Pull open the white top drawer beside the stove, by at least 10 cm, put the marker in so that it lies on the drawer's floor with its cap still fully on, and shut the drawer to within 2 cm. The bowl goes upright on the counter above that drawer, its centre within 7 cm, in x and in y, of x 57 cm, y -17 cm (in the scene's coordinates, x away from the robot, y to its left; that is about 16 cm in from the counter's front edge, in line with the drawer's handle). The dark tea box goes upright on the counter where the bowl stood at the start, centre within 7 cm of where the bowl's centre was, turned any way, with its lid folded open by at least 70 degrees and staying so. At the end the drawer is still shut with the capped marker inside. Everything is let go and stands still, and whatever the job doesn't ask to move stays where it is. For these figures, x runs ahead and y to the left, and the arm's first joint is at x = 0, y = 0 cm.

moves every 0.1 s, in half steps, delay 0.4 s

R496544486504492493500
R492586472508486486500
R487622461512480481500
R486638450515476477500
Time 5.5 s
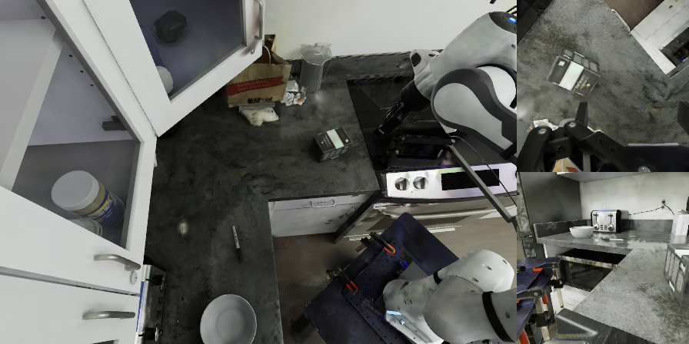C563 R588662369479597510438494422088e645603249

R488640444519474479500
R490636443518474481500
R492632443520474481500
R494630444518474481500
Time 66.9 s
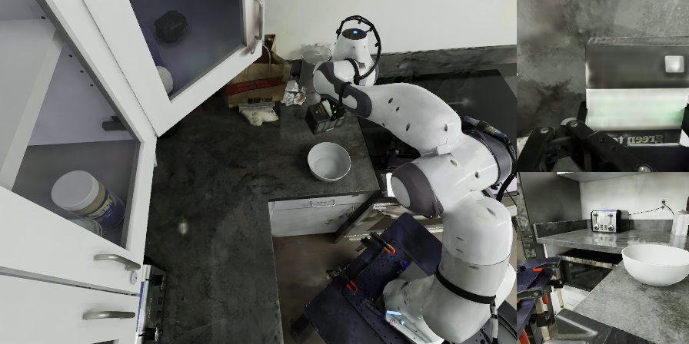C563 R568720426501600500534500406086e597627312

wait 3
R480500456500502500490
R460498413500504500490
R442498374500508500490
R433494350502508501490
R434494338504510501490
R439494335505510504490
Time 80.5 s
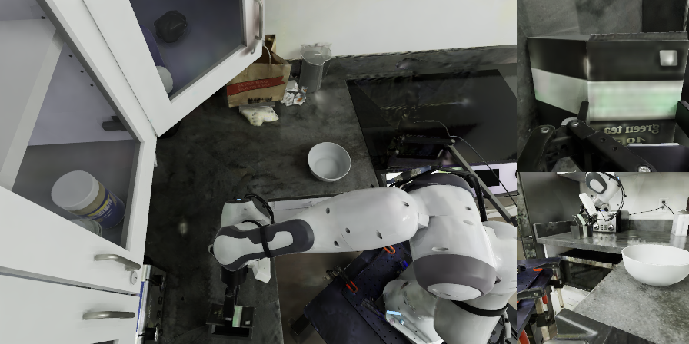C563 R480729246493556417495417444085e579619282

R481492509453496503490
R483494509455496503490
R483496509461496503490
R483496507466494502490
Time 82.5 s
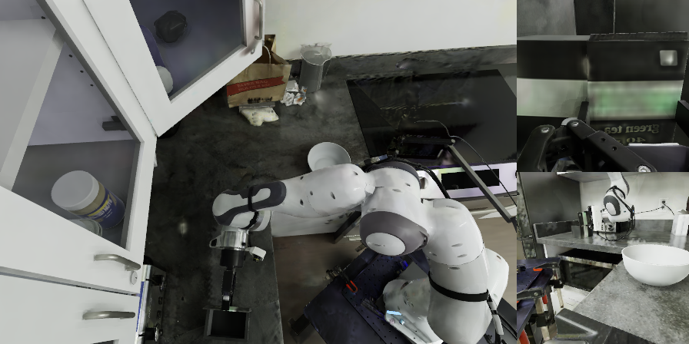C563 R477726250493511401500401489085e570638300

hold
hold
hold
R502500499501500498514
hold
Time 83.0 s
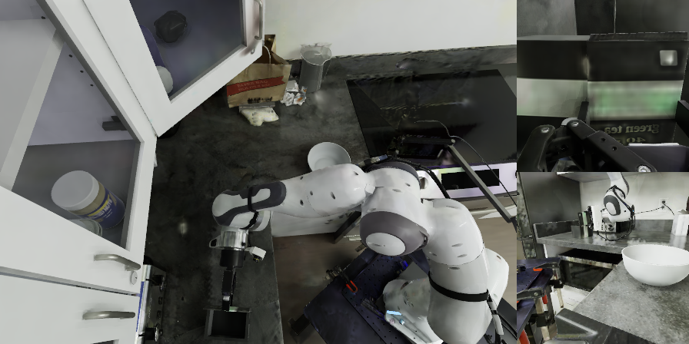C563 R478726250494512401499401488085e570638300

hold
hold
hold
hold
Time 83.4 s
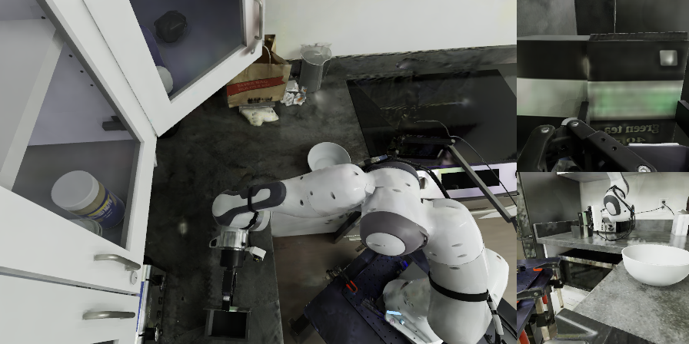C563 R478726250494512401499401488088e570638300

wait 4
R502502507
R502506513
R503510526
R504512537
R503496551
R502480563
R499452566
R497432564
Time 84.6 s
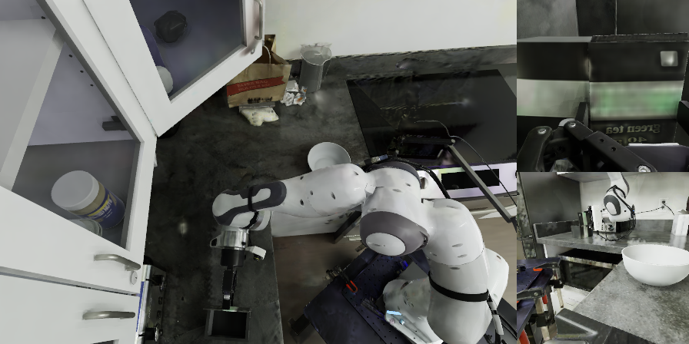C563 R478727251494513401498401487088e571638300

R497444545
R496464528
R497486511
R498500506
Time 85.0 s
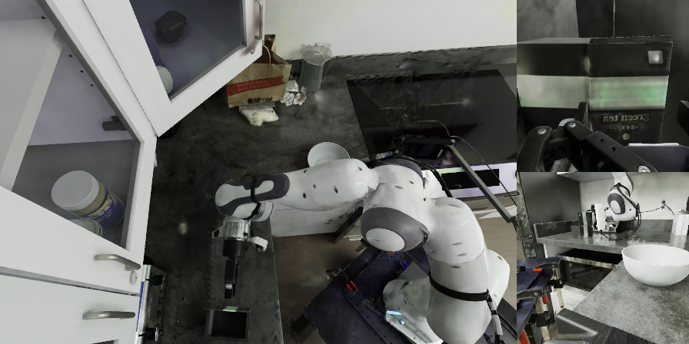C563 R479722259493512401498401488088e572637302

R498504506
R496504505
R496504505
R496504505
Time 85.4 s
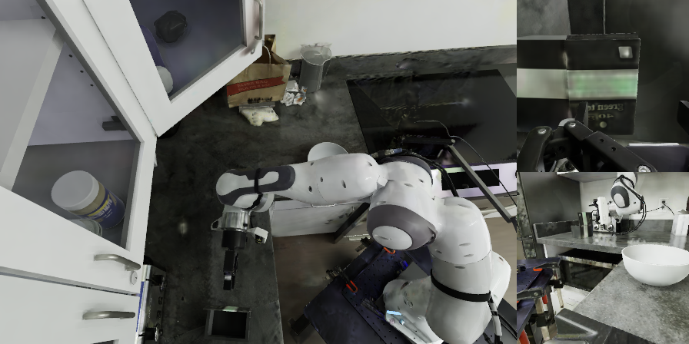C563 R479717262493513401498401487088e574635302

R494504505
R494504505
R495502503
R495502503
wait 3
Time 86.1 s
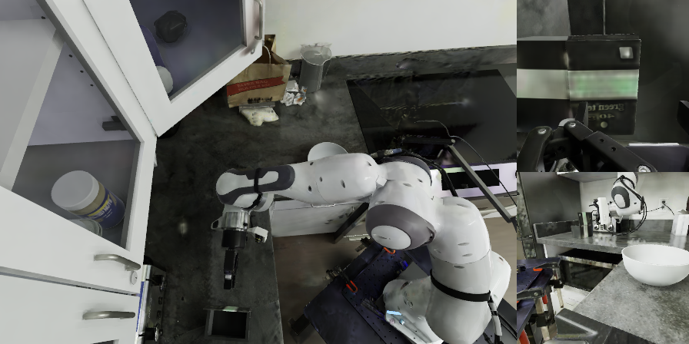C563 R479718262494512401498401488088e574636302

hold
hold
hold
hold
